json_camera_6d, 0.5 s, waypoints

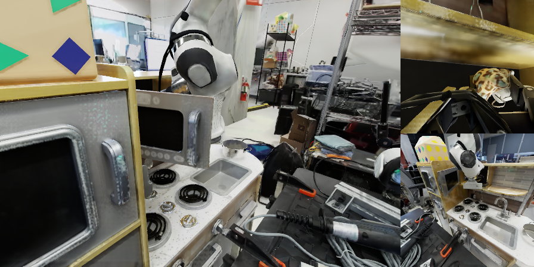R -210 -45 617, -87 38 32, -18 35 -92, 42. Camera 473, 4 -93 -36
{"arm": {"position": [-0.210, -0.045, 0.617], "rotation": [0.457, 0.858, 0.234, -0.184, 0.349, -0.919], "gripper": 0.042}}

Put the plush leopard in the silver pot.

{"arm": {"position": [-0.025, -0.048, 0.631], "rotation": [0.589, 0.801, 0.108, -0.270, 0.321, -0.908], "gripper": 0.001}}
